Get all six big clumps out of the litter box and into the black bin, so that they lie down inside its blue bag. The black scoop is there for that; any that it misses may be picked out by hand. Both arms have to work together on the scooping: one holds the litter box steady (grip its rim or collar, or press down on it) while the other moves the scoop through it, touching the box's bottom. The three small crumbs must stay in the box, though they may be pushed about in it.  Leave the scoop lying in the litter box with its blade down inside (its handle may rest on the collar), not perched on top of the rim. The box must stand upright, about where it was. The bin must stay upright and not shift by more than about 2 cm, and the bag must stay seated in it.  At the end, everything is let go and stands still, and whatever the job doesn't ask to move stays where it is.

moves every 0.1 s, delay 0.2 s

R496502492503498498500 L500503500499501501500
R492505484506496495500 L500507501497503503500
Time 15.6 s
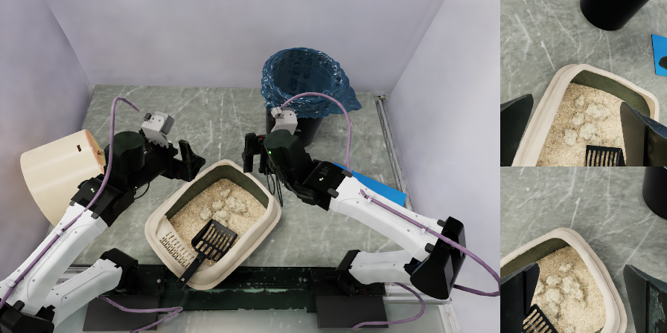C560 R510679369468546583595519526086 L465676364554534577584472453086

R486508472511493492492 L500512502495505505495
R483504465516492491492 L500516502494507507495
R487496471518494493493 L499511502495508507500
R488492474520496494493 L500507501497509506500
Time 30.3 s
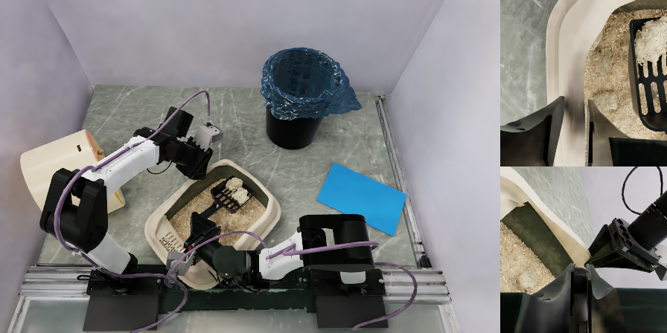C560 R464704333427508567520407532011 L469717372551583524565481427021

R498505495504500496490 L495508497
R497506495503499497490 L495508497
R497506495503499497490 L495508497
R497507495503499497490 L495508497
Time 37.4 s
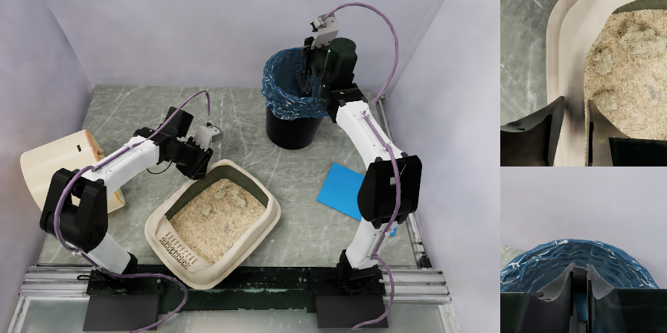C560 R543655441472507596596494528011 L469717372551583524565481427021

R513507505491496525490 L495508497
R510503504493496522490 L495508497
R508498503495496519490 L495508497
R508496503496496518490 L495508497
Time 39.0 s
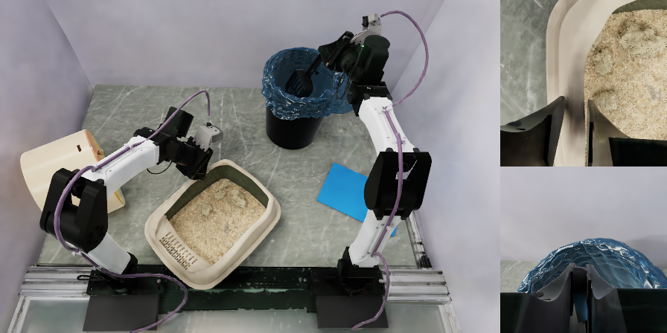C560 R556657445469507595585546525011 L469717372551583524565481427021

R502499500 L495508497
L495508497
L495508497
L495508497
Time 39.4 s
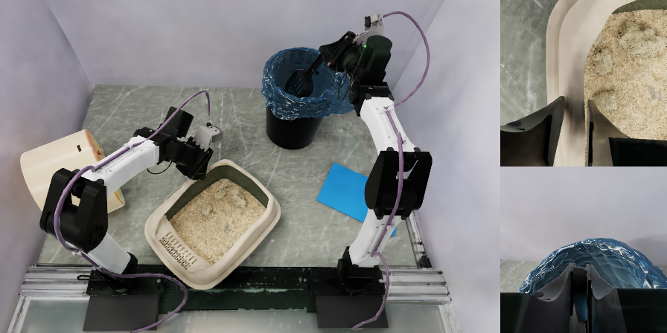C560 R557657445467507594584547526011 L469717372551583524565481427021

L495508497
L495508497
R495494498502500496490 L495508497
R491487495504499493490 L495508497
R483475490509497487490 L495508497
R475465484513496481490 L495508497
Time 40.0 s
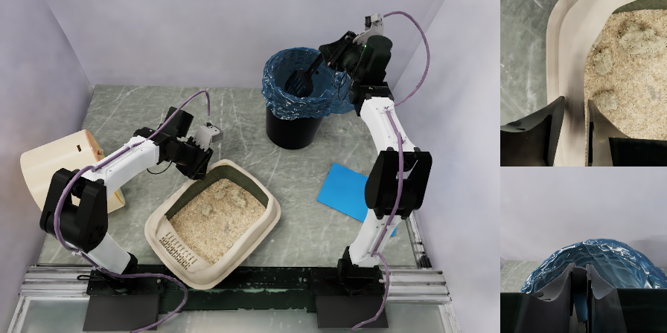C560 R557656445467506594584547527011 L469717372551583524565481427021

R465458477515495476490 L495508497
R462450471517494474490 L495508497
R465443467519496474490 L495508497
R469442465521497474490 L495508497
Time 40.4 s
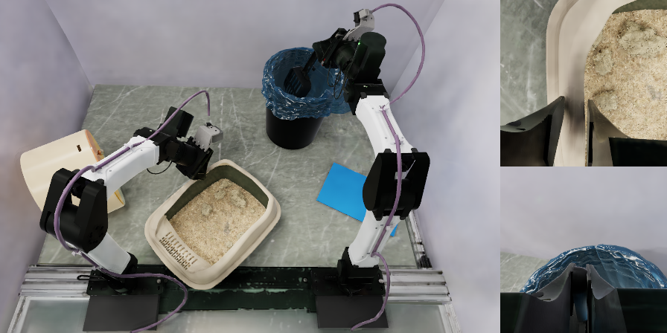C560 R549652443461503592588533535011 L469717372551583524565481427021

R471447464520498474490 L495508497
R470454465519498473490 L495508497
R469458463518498474490 L495508497
R469460460518498474490 L495508497
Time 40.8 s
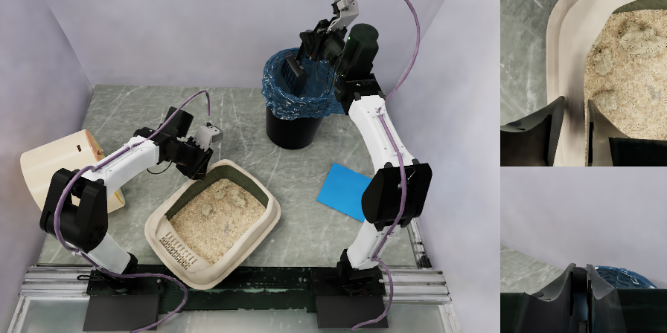C560 R537636435454495589589505546011 L469717372551583524565481427021

R472466457517498476490 L495508497
R475468457516499478490 L495508497
R480473460514500481490 L495508497
R480482460511501483490 L495508497
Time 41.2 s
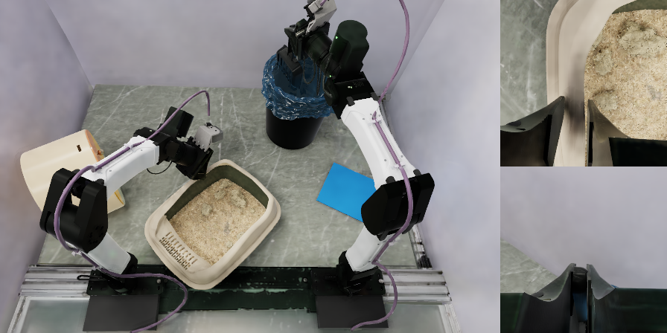C560 R525626426446491584583478551011 L469717372551583524565481427021

R480490459509501484490 L495508497
R479496457508501484490 L495508497
R487503468505501487490 L495508497
R489510469503502487490 L495508497
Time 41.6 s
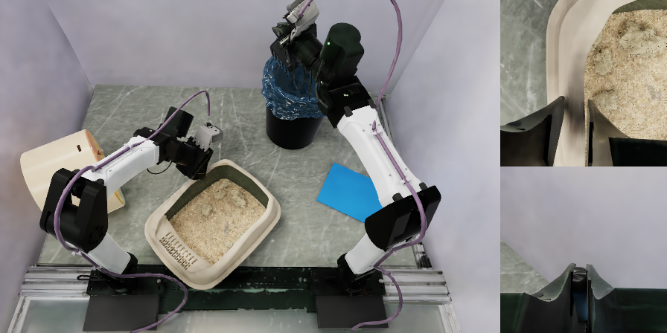C560 R515618414441487580577460550011 L469717372551583524565481427021

R488517470502502487490 L495508497
R482522464501502486490 L495508497
R486519469501501488490 L495508497
R489517468502502489490 L495508497
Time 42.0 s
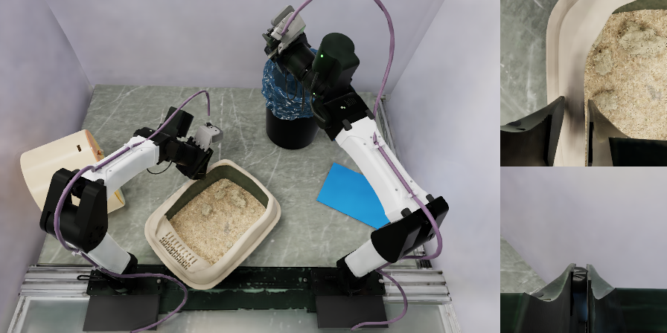C560 R509616404438487577571450549011 L469717372551583524565481427021

R491519468502502490490 L495508497
R486523463501502489490 L495508497
R488519469501501490490 L495508497
R491521471502502491490 L495508497
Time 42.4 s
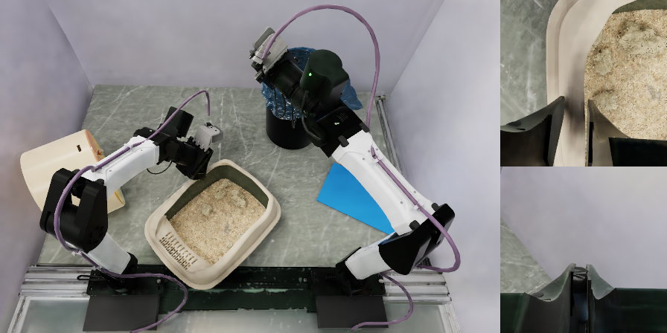C560 R503618396435489575567444549011 L469717372551583524565481427021

R493526471501503490490 L495508497
R488532466501502490490 L495508497
R491523472502501492490 L495508497
R494523474502502493490 L495508497
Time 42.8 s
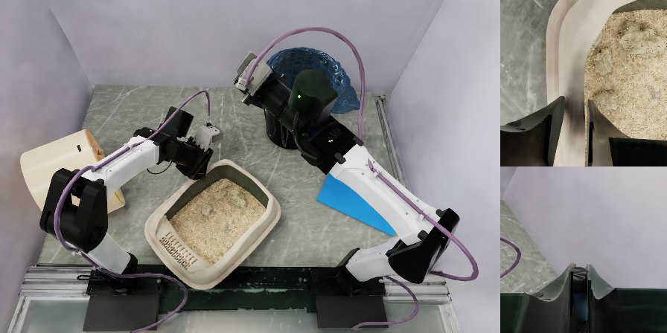C560 R496623384431493572560439551011 L469717372551583524565481427021

R495524475502502493490 L495508497
R491529469502501493490 L495508497
R493524474502501494490 L495508497
R495525475503502494490 L495508497
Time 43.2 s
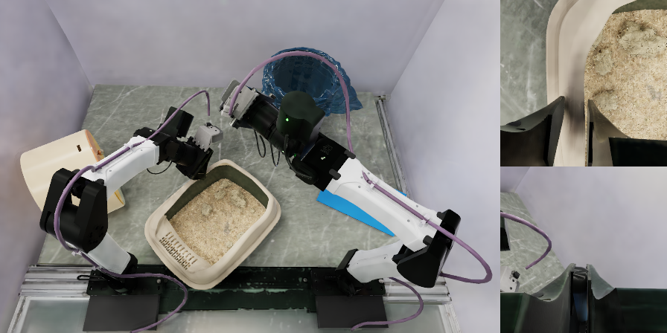C560 R490630376429496570555435552011 L469717372551583524565481427021

R495525475503502495490 L495508497
R493529469503501495490 L495508497
R495523474503501495490 L495508497
R497523475503502495490 L495508497
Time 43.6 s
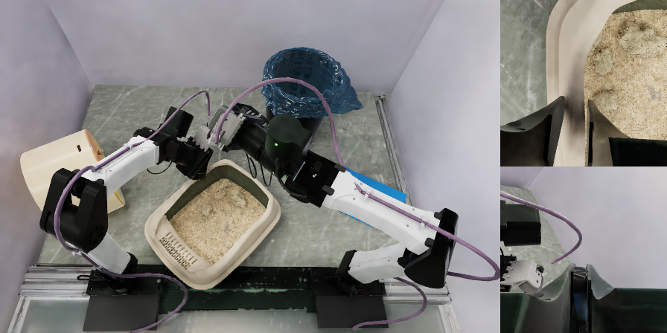C560 R485637367426499568550432554011 L469717372551583524565481427021

R497523475503502496490 L495508497
R494529469503501495490 L495508497
R497525475502501496490 L495508497
R498524476503501496490 L495508497
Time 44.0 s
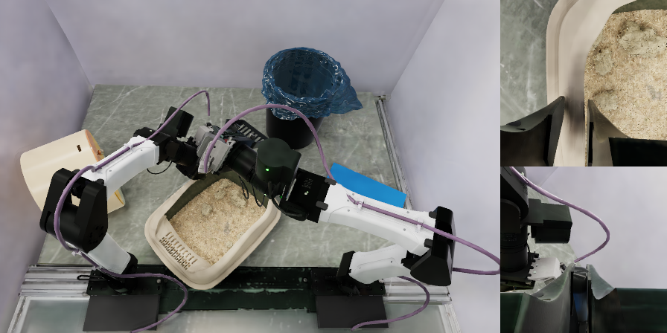C560 R480644358424501565546430554011 L469717372551583524565481427021

R498525476503501496490 L495508497
R495530469503500495490 L495508497
R497526474502501495490 L495508497
R497527476503501495490 L495508497
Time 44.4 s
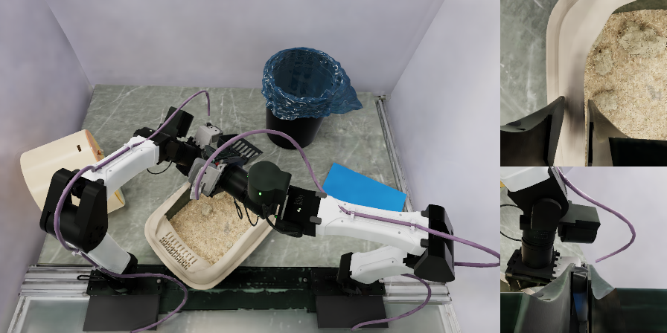C560 R476651349422502563542428555011 L469717372551583524565481427021

R496530477503502495490 L495508497
R492538471503500493490 L495508497
R493536476502500493490 L495508497
R495536477502501493490 L495508497
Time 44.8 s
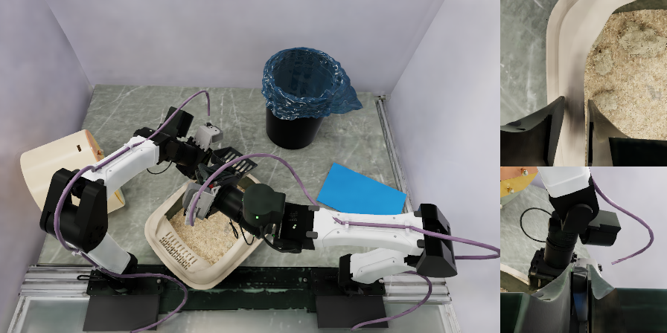C560 R473655340420502560540427555011 L469717372551583524565481427021

R496535478503501494490 L495508497
R494539472503500494490 L495508497
R496535478503500494490 L495508497
R499538482503501495490 L495508497
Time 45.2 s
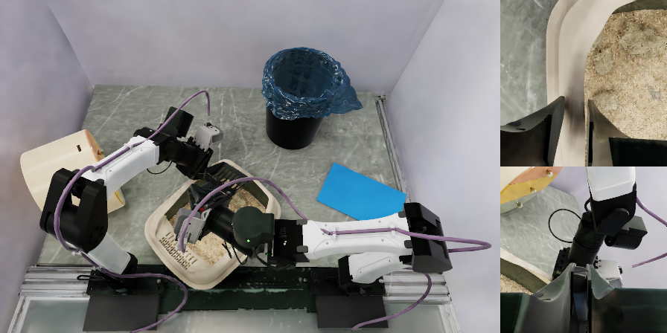C560 R468663332418504557535425556011 L469717372551583524565481427021

R501540485503501496490 L495508497
R499547482503500496490 L495508497
R500540485503500495490 L495508497
R502540488502500497490 L495508497
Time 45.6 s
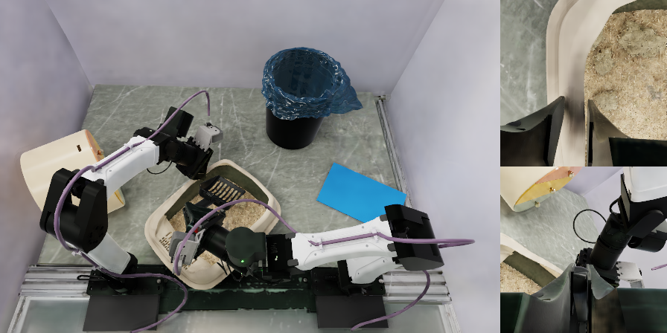C560 R465673325416506555532424556011 L469717372551583524565481427021

R504539491502500499490 L495508497
R504545490 L495508497
R506552493498500500490 L495508497
R509551499495500502490 L495508497
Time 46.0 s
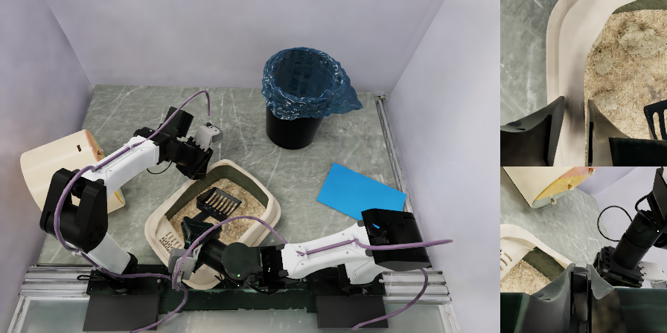C560 R463684321415507552529423557011 L469717372551583524565481427021

R513544505492500505490 L495508497
R512538508491500507490 L495508497
R510531508493500506490 L495508497
R509526507495501504490 L495508497
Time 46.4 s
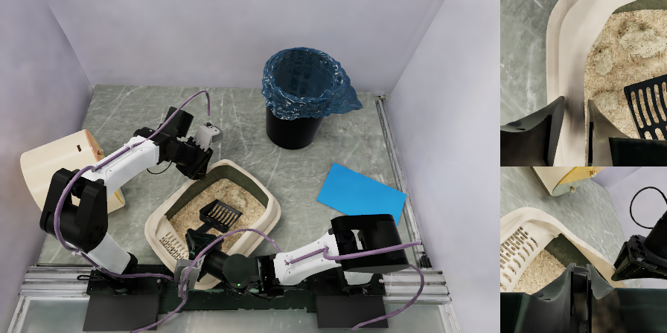C560 R463697319415509552528424559011 L469717372551583524565481427021

R511517511496501503490 L495508497
R513510518496502502490 L495508497
R519505531496504502490 L495508497
R523503538496506501490 L495508497
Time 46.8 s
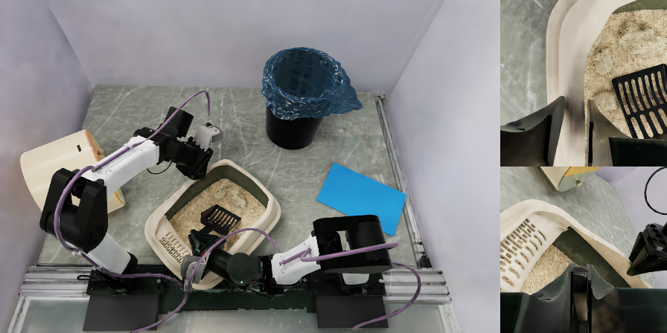C560 R464705322415507552532429563011 L469717372551583524565481427021

R526504537495506500490 L495508497
R527504533495506500490 L495508497
R526505527495505499490 L495508497
R526507522496503498490 L495508497
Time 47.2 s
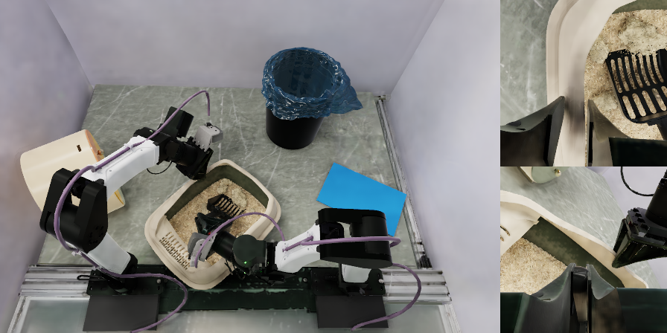C560 R469703335418505558540433562011 L469717372551583524565481427021

R525509520496502497490 L495508497
R525510519497502496490 L495508497
R521511514497502496490 L495508497
R519512509497501495490 L495508497
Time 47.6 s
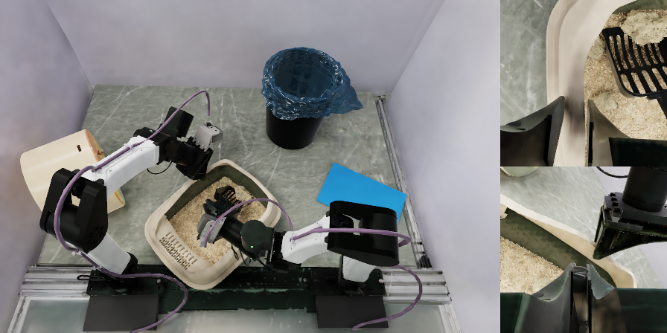C560 R474702343421503561546437562011 L469717372551583524565481427021

R513511501498500495490 L495508497
R510511496500500494490 L495508497
R502510488504500491490 L495508497
R495509480508501488490 L495508497
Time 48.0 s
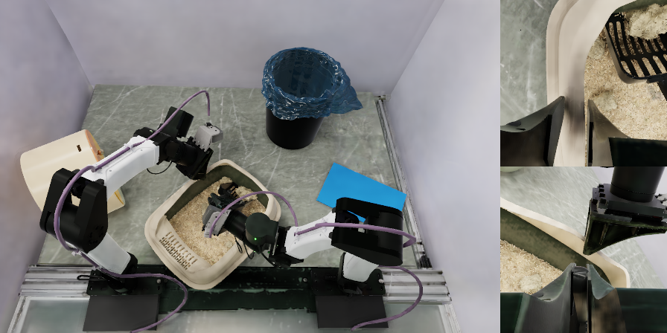C560 R476701347422504562547438563011 L469717372551583524565481427021

R489507473514501483490 L495508497
R485505472518502481490 L495508497
R492503484516504484490 L495508497
R496504490517506483490 L495508497
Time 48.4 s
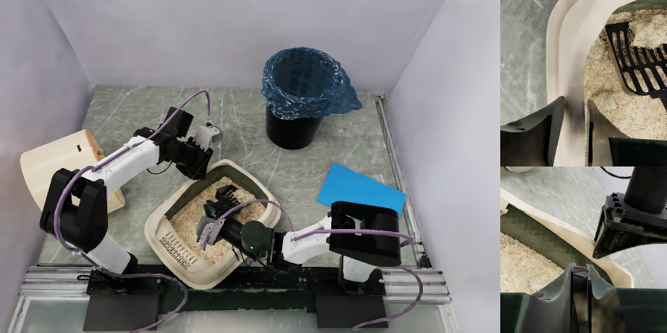C560 R474702342420505560542433561011 L469717372551583524565481427021

R498505493517507483490 L495508497
R496505491517506483490 L495508497
R495506490516505484490 L495508497
R498506492514505486490 L495508497
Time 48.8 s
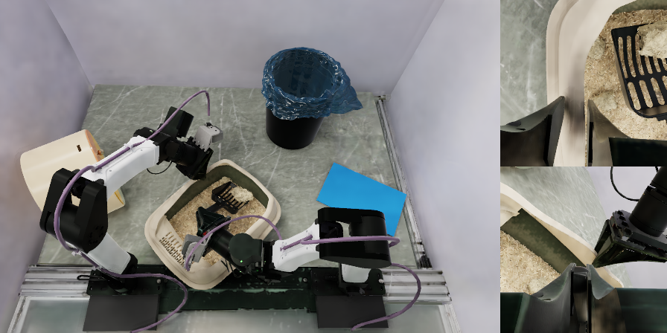C560 R468702336421505562533419549011 L469717372551583524565481427021

R499505495513505487490 L495508497
R500504495511505489490 L495508497
R500502495511504490490 L495508497
R500502494510504491490 L495508497
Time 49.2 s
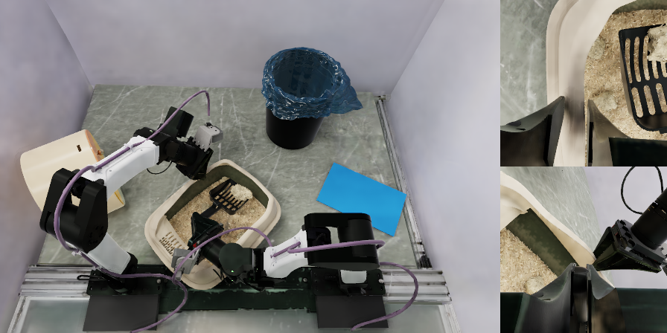C560 R465703333423506563525411539011 L469717372551583524565481427021

R499502494510504491490 L495508497
R501501496508504493490 L495508497
R503500498506503495490 L495508497
R505499499504503496490 L495508497
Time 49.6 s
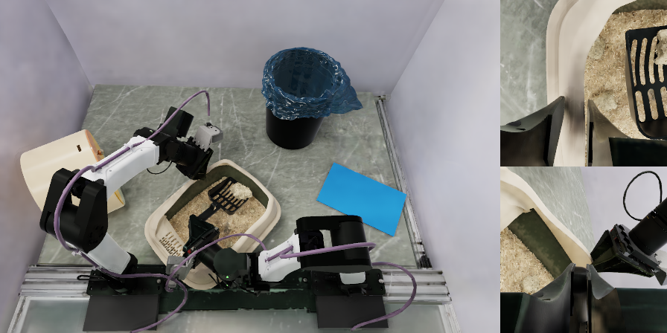C560 R463704331424507565519407532011 L469717372551583524565481427021

R505499499503503497490 L495508497
R505500499503502497490 L495508497
R505500498503502497490 L495508497
R504500498502502498490 L495508497
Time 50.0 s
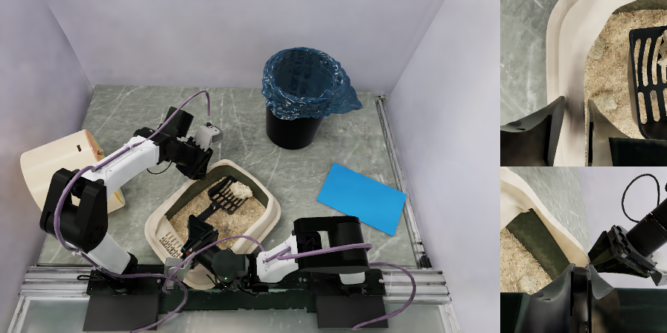C560 R463704331425506566518406530011 L469717372551583524565481427021

R503501499 L495508497
R502501500 L495508497
R502501501 L495508497
L495508497
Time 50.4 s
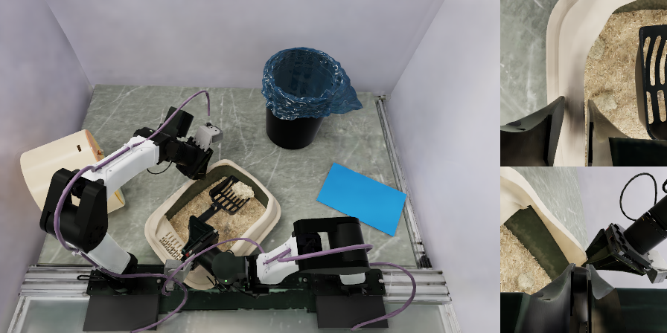C560 R463704331426506567517405527011 L469717372551583524565481427021

L495508497
L495508497
L495508497
L495508497
L495508497
R497501499503500497490 L495508497
R494500497506500494490 L495508497
R488496496512502489490 L495508497
R482491494516503486490 L495508497
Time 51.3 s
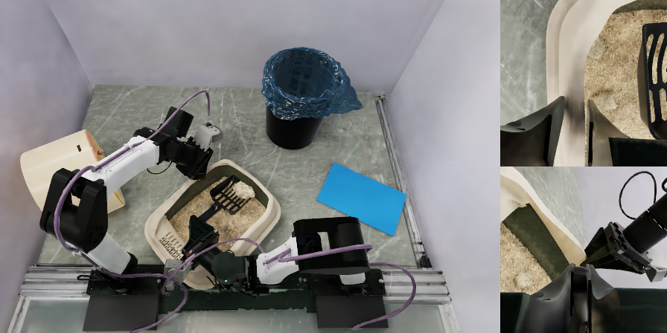C560 R464704331427506568516405526011 L469717372551583524565481427021

R480481495517505485490 L495508497
R483475497517506483490 L495508497
R493465507514507485490 L495508497
R501459516510507487490 L495508497
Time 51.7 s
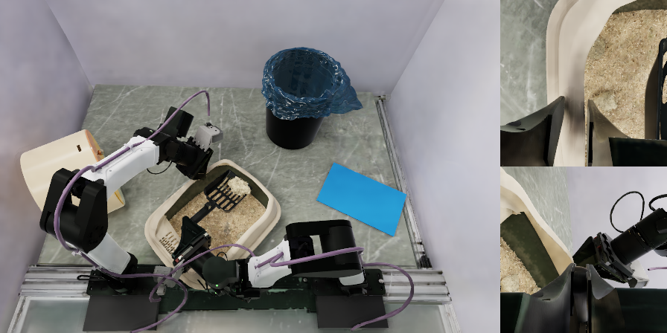C560 R459700329428504570508401514011 L469717372551583524565481427021

R513451529506508492490 L495508497
R521439540502508497490 L495508497
R526433550499509502490 L495508497
R527436552498508502490 L495508497
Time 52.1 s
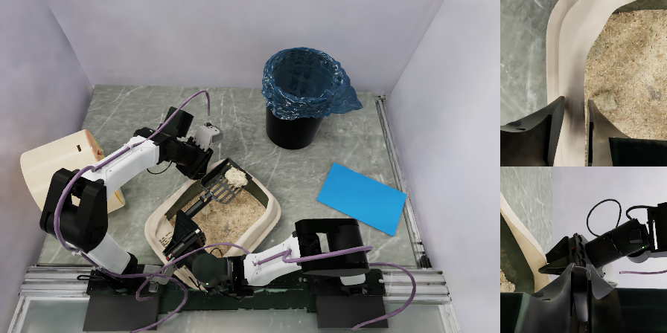C560 R457693330431505572497400504011 L469717372551583524565481427021

R525444551497505501490 L495508497
R523453550496503501490 L495508497
R519464546495501501490 L495508497
R516470541495499501490 L495508497
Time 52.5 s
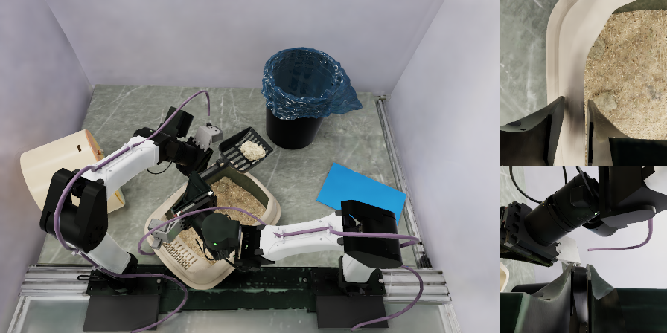C560 R468671349442502582503400504011 L469717372551583524565481427021

R513474536495498502490 L495508497
R508481524496497502490 L495508497
R508478524496497503490 L495508497
R510475527496498504490 L495508497
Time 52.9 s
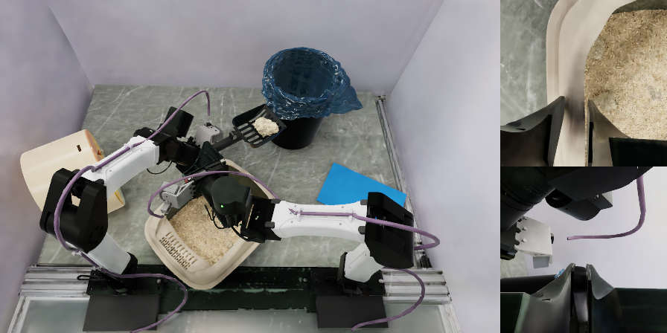C560 R475663363446504584504400507011 L469717372551583524565481427021

R514470533496499505490 L495508497
R513471528497499506490 L495508497
R515472527497499507490 L495508497
R514474528497499507490 L495508497
